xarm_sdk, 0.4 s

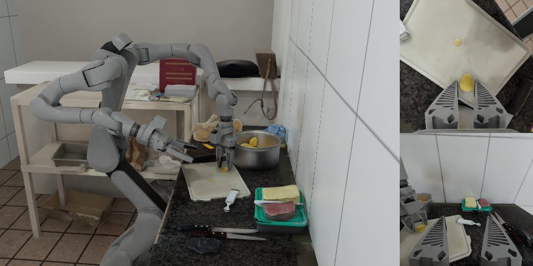R 357 -273 206, 93 -3 -36, -2 -100 3, 119. L 480 -1 29, 0 0 -100, -79 61 0, 51. Camera 539 -1766 847, -10 93 -34, 99 10 0
right.set_servo_cartesian([356.6, -273.2, 206.2, 175.7, -68.8, 2.7])
right.set_gripper_position(840)
left.set_servo_cartesian([479.9, -0.6, 28.9, -179.9, -0.2, -127.9])
left.set_gripper_position(360)

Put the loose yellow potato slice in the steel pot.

left.set_servo_cartesian([480.4, 1.5, 24.4, -179.9, 0.1, -128.1])
left.set_gripper_position(367)
